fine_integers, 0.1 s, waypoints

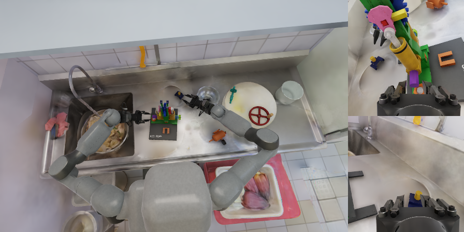R 641 -155 86, 61 64 -46, 78 -59 22, 37. L 504 97 116, 18 -73 -65, -91 12 -39, 36. Camera 75 -44 1285, 34 -2 -94, -10 -100 -2
64123,-15535,8579,-21278,-12399,-14423,3700,50380,9740,11575,15391,-20951,10997,3613

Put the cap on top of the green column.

66622,-15114,7631,-21816,-11036,-13700,3628,50376,9784,11527,15407,-20852,10930,3566
